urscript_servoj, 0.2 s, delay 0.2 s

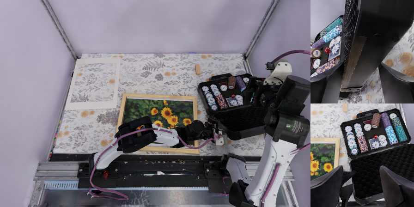R joints -21 52 88 -66 -16 -7, 208 -335 376, 88 -4 -47, -5 -100 -2, 61. L joints -74 132 78 47 4 37, 187 -298 103, 21 -97 -10, -80 -11 -60, 56. Camera -176 8 954, 50 2 -86, 1 -100 -2
servoj([-0.3627, 0.8995, 1.5376, -1.1551, -0.2788, -0.1280]) # right
rq_move(78) # right
servoj([-1.2899, 2.3055, 1.3669, 0.8283, 0.0730, 0.6399]) # left
rq_move(92) # left

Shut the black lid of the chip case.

rq_move(81) # right
servoj([-1.1790, 2.2237, 1.4381, 0.7304, 0.1942, 0.2604]) # left
rq_move(93) # left
